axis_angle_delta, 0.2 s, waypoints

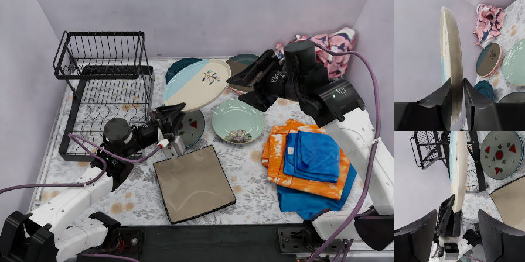R 294 -71 378, 65 55 -52, -22 -52 -83, 56. L 286 71 299, 48 -88 8, -41 -30 -86, 13. Camera -185 18 964, 52 2 -86, 0 -100 -2

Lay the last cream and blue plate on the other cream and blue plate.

right position: 0.0 0.0 0.0; rotation: 0.29 -0.93 0.20 0.1; gripper: 5.7
left position: -0.1 0.0 0.5; rotation: -0.01 -0.99 -0.16 1.4; gripper: 0.0
